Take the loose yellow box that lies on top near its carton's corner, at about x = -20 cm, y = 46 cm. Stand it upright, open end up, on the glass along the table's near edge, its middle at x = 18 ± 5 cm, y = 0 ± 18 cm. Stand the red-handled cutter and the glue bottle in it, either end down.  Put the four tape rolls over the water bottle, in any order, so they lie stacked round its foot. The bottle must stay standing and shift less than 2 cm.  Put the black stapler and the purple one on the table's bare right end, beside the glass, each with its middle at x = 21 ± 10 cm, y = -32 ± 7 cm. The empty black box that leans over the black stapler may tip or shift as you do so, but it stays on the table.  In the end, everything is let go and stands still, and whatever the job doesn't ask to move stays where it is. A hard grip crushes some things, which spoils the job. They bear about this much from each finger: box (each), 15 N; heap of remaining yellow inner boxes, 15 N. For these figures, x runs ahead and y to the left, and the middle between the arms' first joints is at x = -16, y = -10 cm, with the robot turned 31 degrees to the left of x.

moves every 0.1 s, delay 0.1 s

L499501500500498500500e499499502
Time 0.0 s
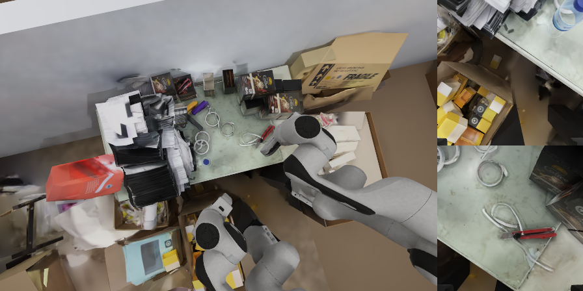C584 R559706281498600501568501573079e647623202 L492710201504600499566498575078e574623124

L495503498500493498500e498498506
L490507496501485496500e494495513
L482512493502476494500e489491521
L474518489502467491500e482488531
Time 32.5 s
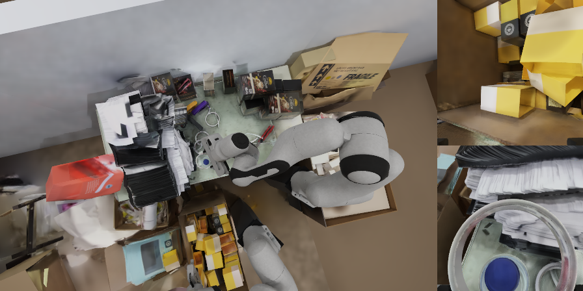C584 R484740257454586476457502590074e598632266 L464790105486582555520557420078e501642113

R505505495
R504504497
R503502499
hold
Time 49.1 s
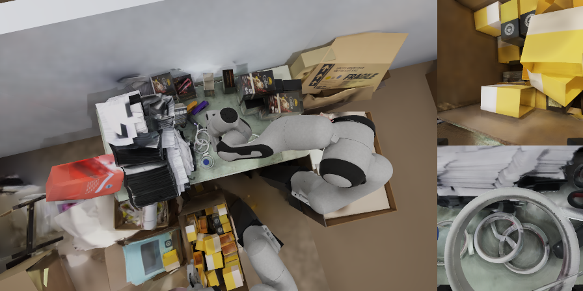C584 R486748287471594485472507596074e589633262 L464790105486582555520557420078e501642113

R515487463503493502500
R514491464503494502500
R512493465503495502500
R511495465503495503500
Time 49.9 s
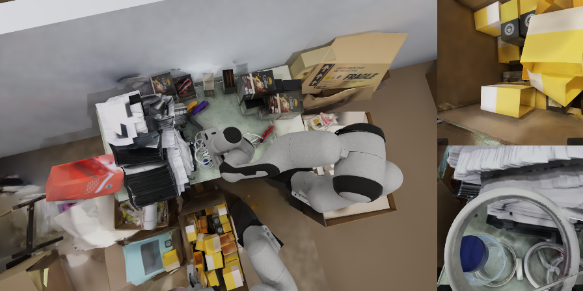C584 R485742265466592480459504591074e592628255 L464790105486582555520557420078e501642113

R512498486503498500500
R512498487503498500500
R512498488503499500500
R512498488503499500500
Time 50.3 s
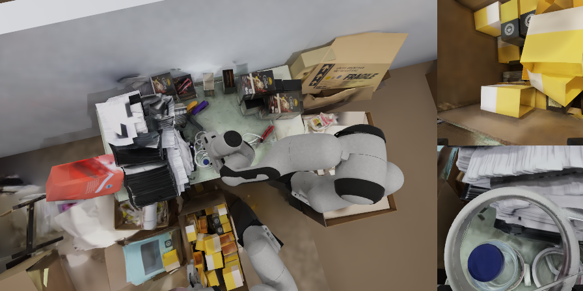C584 R485742260465591480457504590074e593628253 L464790105486582555520557420078e501642113

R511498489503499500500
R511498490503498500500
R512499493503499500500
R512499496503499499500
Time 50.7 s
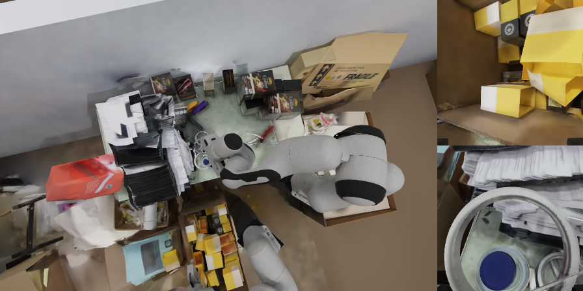C584 R484741258464591479456503590074e593627253 L464790105486582555520557420078e501642113

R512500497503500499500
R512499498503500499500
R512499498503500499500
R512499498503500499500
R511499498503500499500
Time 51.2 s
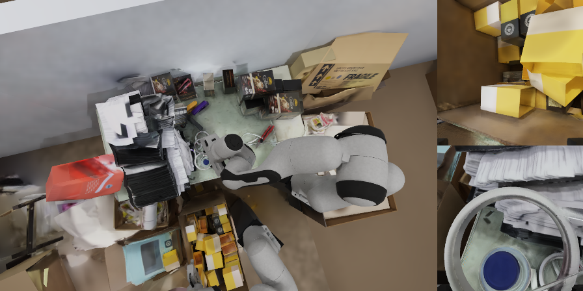C584 R485741257464591480456503590074e593627252 L464790105486582555520557420078e501642113

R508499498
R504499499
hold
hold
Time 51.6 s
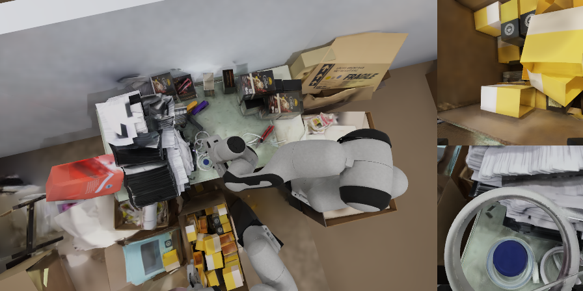C584 R488741257465592482456501590074e594626250 L464790105486582555520557420078e501642113

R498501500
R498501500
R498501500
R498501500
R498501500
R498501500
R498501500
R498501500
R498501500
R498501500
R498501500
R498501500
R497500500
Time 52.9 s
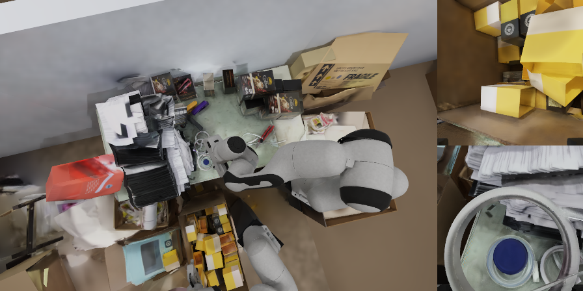C584 R488741257465592482456501590074e594625250 L464790105486582555520557420078e501642113

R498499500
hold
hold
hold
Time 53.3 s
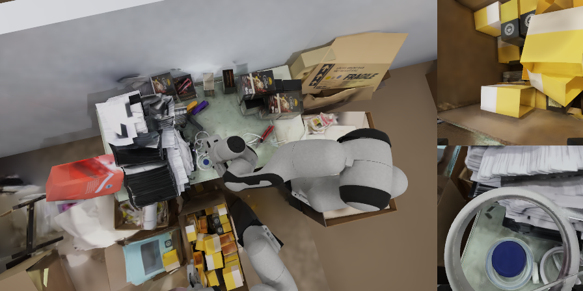C584 R487741257465592481457502590074e594626251 L464790105486582555520557420078e501642113

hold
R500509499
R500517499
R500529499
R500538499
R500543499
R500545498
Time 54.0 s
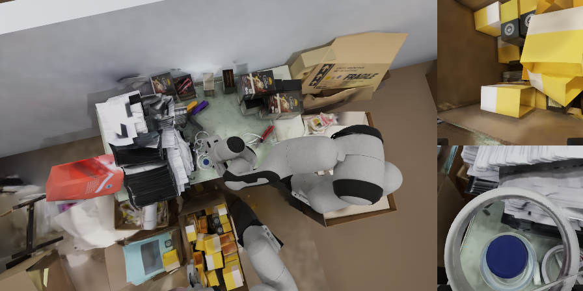C584 R487749257464592481457502590074e590630255 L464790105486582555520557420078e501642113

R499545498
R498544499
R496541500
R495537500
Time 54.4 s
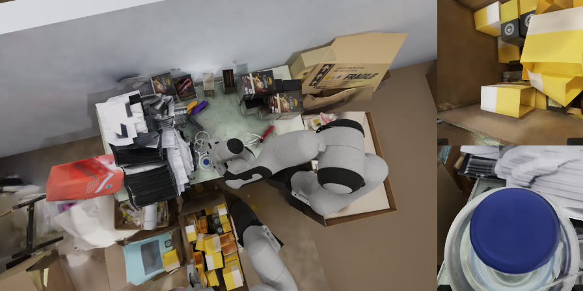C584 R489762257465592481457502590074e583636260 L464790105486582555520557420078e501642113

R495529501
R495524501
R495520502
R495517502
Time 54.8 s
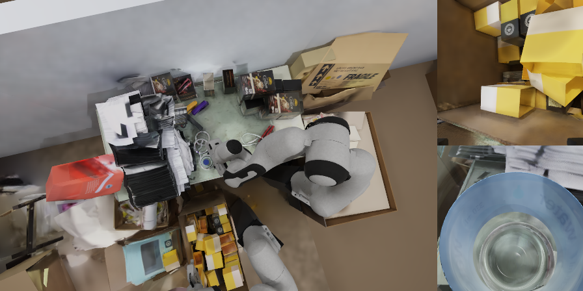C584 R488770256465592480457503590074e578642264 L464790105486582555520557420078e501642113

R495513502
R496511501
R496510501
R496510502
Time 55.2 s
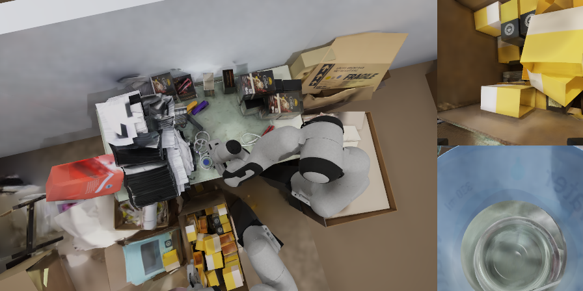C584 R488774256465592480458503591074e576645265 L464790105486582555520557420078e501642113

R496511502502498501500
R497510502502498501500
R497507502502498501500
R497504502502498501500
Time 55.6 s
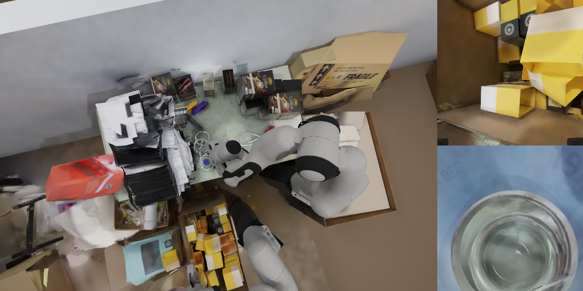C584 R488776256465592480458504591074e575646266 L464790105486582555520557420078e501642113

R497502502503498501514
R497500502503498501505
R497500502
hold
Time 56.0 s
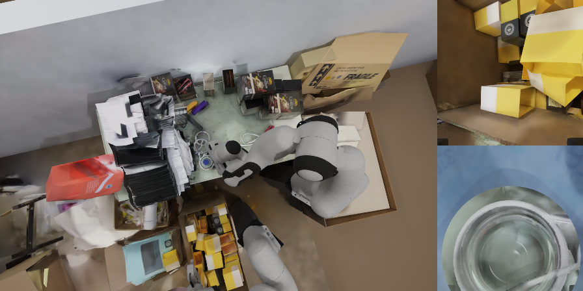C584 R487777257465592481457502590076e574647266 L464790105486582555520557420078e501642113

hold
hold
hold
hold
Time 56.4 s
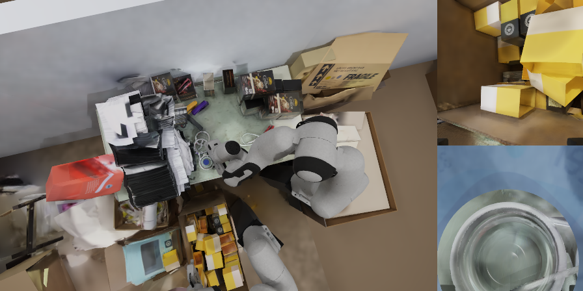C584 R487777257464592482456501590077e574647266 L464790105486582555520557420078e501642113

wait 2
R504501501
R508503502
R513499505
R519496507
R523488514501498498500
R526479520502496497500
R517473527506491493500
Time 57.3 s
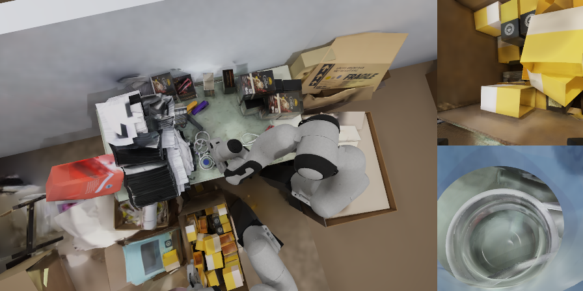C584 R490777261465592483456500590077e576646266 L464790105486582555520557420078e501642113

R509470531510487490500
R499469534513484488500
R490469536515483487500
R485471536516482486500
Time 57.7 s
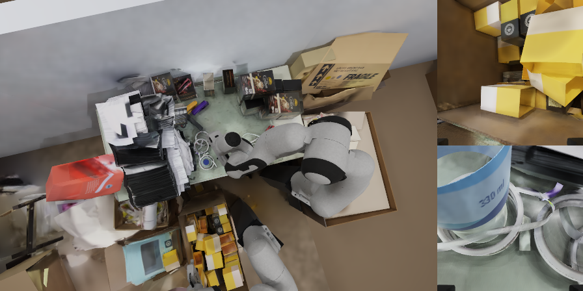C584 R491771272475596489445495583077e578641262 L464790105486582555520557420078e501642113

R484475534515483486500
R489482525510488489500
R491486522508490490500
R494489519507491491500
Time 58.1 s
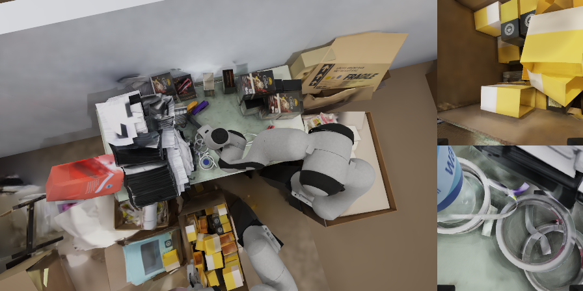C584 R486764280486599499433491574077e576639256 L464790105486582555520557420078e501642113

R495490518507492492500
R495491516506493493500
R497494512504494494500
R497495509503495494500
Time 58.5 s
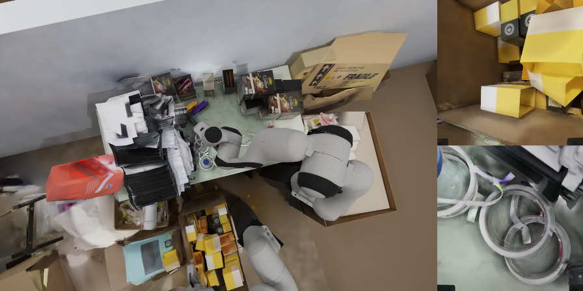C584 R484762286491599506428489569077e575639255 L464790105486582555520557420078e501642113

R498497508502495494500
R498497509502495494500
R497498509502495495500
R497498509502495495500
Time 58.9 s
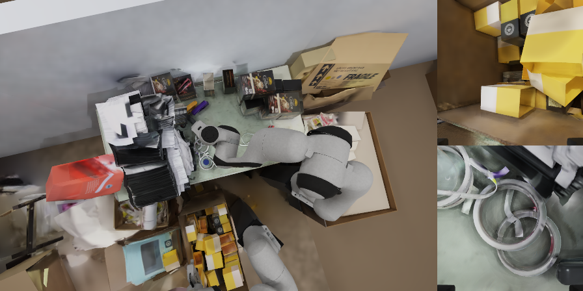C584 R483760288494599509425490566077e575639254 L464790105486582555520557420078e501642113

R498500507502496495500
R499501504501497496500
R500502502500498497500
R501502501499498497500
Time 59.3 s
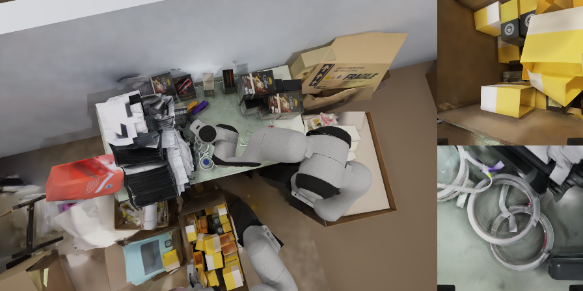C584 R482759289495599511424489564077e574639254 L464790105486582555520557420078e501642113

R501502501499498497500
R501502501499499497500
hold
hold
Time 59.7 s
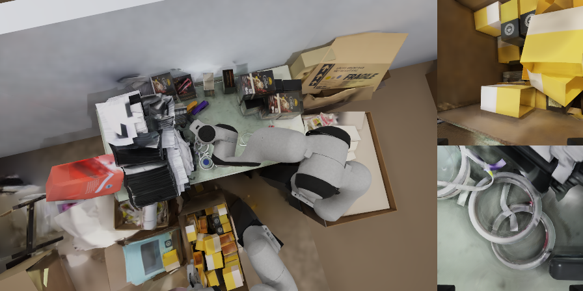C584 R482760290497599510423491563077e574639254 L464790105486582555520557420078e501642113

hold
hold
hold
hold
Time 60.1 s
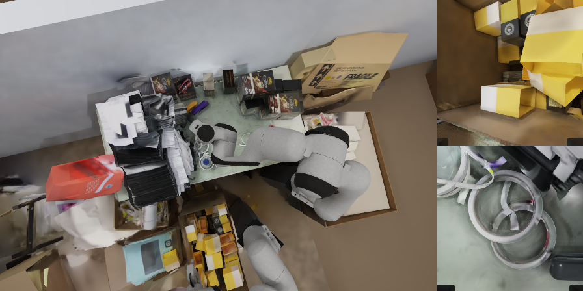C584 R482760290498599510423492563077e573641255 L464790105486582555520557420078e501642113

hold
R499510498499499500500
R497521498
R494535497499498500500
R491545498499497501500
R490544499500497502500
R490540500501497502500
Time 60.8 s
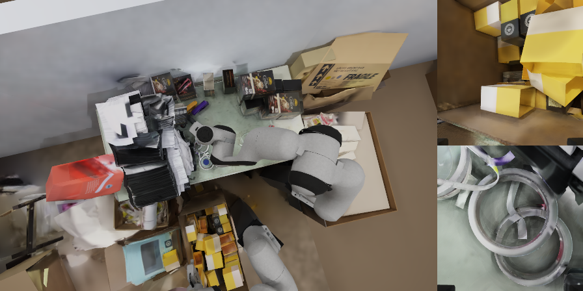C584 R482770288499600507421495562077e569645257 L464790105486582555520557420078e501642113

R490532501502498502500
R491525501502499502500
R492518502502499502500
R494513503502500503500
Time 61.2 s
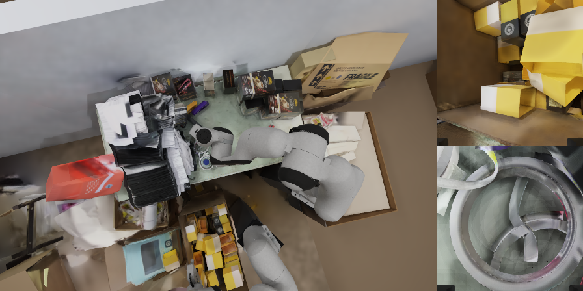C584 R480779287500600507420496560077e565651259 L464790105486582555520557420078e501642113

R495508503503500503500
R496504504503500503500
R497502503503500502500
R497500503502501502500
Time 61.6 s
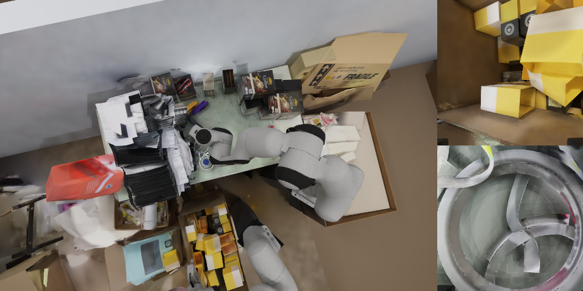C584 R480781287500600507420495560077e564653259 L464790105486582555520557420078e501642113

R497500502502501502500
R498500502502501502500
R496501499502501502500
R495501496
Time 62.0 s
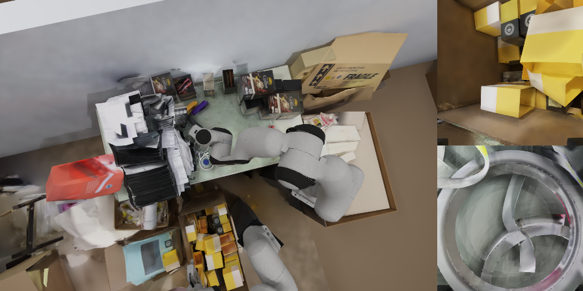C584 R479781287498600509420494560077e563653259 L464790105486582555520557420078e501642113

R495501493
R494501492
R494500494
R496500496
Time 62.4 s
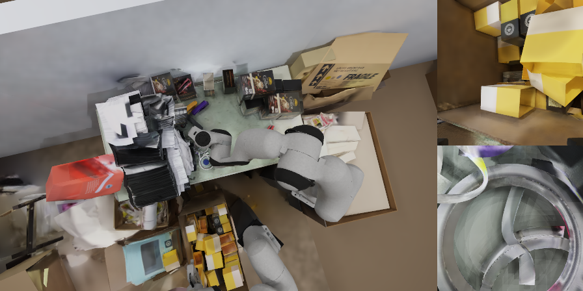C584 R478781285498600509420493560077e563653258 L464790105486582555520557420078e501642113

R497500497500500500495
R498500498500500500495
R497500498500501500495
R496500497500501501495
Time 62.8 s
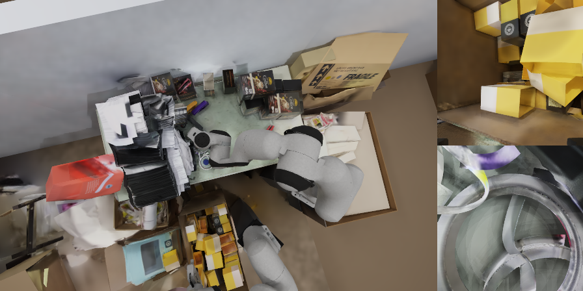C584 R477781284498600509420493560074e562653257 L464790105486582555520557420078e501642113

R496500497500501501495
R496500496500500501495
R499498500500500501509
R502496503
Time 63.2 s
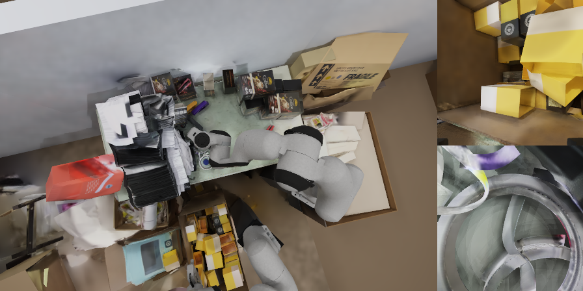C584 R477781284498600509420493560074e562653257 L464790105486582555520557420078e501642113

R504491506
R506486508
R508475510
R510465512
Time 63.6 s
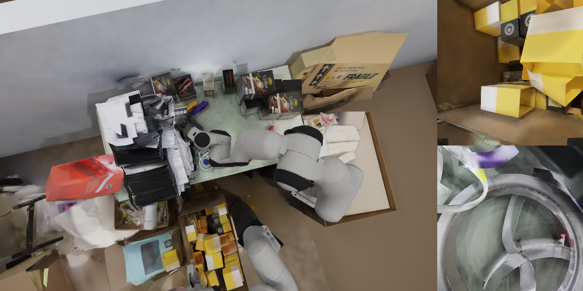C584 R477781286498600509421493560074e563653258 L464790105486582555520557420078e501642113

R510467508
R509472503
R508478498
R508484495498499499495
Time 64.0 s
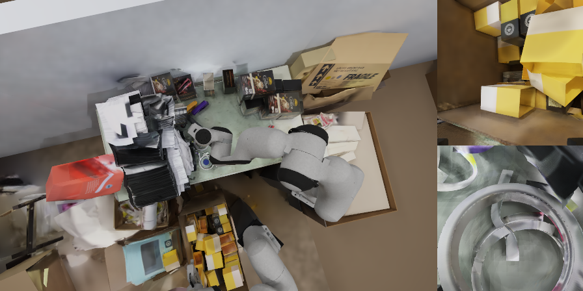C584 R477775289496599511421490561072e565650258 L464790105486582555520557420078e501642113

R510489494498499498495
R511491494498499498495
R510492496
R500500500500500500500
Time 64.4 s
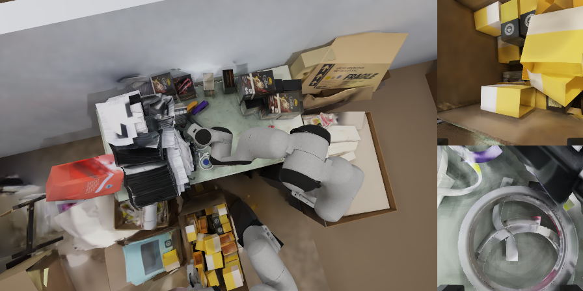C584 R479774288497599510421492560059e566649258 L464790105486582555520557420078e501642113

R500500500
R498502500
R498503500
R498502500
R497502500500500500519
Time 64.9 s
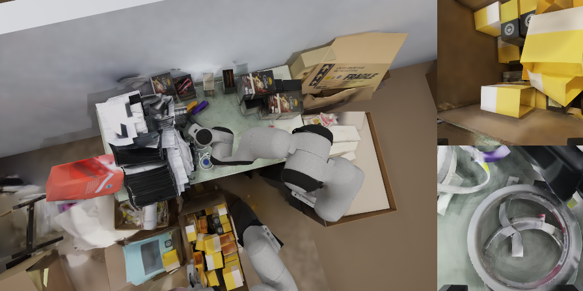C584 R479773288497599510420492560059e567648257 L464790105486582555520557420078e501642113

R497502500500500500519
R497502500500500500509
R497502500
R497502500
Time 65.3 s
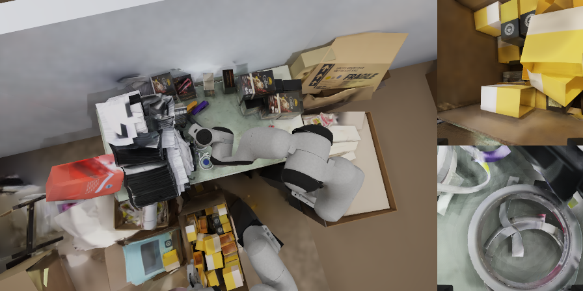C584 R479773288497599510420492560077e567648257 L464790105486582555520557420078e501642113

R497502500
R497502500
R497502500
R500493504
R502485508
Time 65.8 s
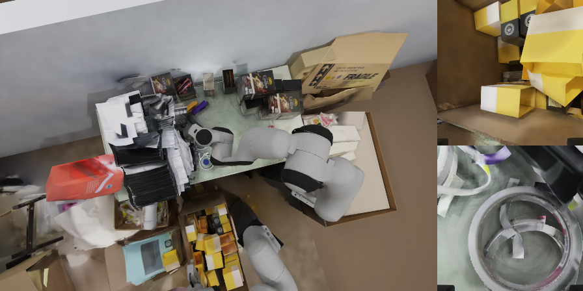C584 R479773287497599510420492560077e567648257 L464790105486582555520557420078e501642113

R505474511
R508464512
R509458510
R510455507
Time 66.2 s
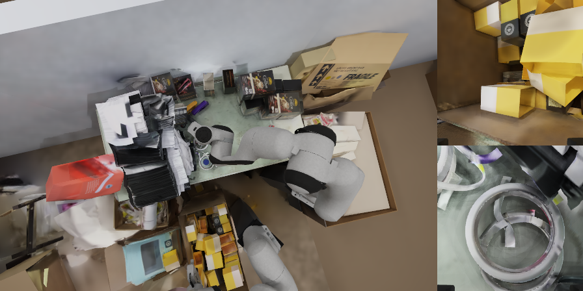C584 R479768290497599510420491560077e569645257 L464790105486582555520557420078e501642113

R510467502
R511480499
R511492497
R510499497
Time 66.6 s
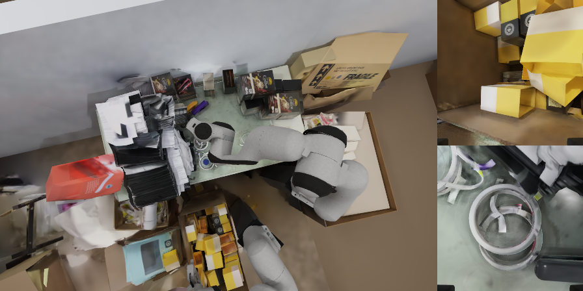C584 R479758292497599511420491560077e573641255 L464790105486582555520557420078e501642113

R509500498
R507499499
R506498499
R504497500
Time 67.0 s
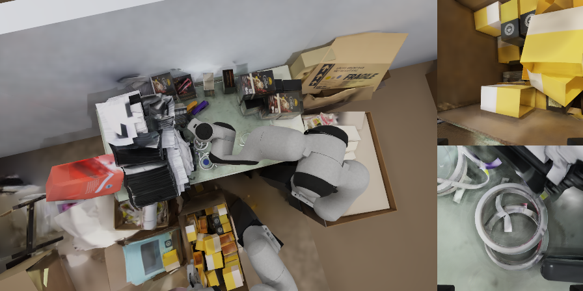C584 R481759291498599510420492560077e573640255 L464790105486582555520557420078e501642113

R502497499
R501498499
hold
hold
